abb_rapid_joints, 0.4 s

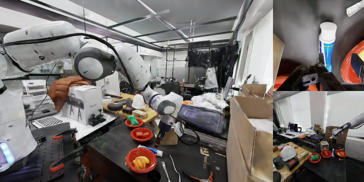R joints -31 72 22 -69 -19 123 -125, 639 -141 84, -20 18 -96, -89 -45 10, 48. Camera 179 -564 558, 56 80 -20, 82 -57 0
MoveAbsJ [-31.0,72.5,22.4,-69.3,-19.0,123.2,-125.5], vmax, fine, tool0;
g_MoveTo 47.6;

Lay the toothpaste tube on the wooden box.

MoveAbsJ [-30.7,74.7,22.7,-66.4,-19.0,123.0,-126.0], vmax, fine, tool0;
g_MoveTo 47.7;
